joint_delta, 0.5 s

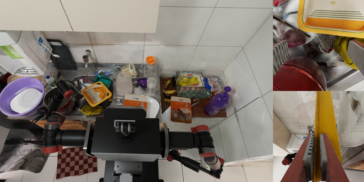R joints 80 -61 -150 -94 48 -43 55, 202 -113 192, 83 55 13, 9 9 -99, 7. L joints -116 -65 116 -136 -35 127 -4, 392 404 250, 29 -1 -96, -66 -73 -19, 70. Camera -166 -41 1321, 48 0 -88, 2 -100 1

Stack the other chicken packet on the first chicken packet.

R567774402450577314637493
